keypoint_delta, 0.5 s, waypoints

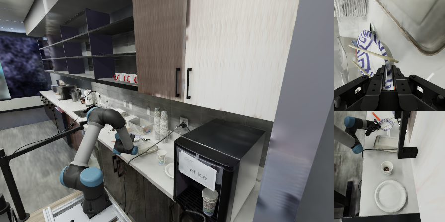R -367 788 1487, 19 60 78, -20 80 -56, 12. Camera 890, 0 29 96, 100 0 0

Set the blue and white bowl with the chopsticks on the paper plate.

R530470469510502496510495502
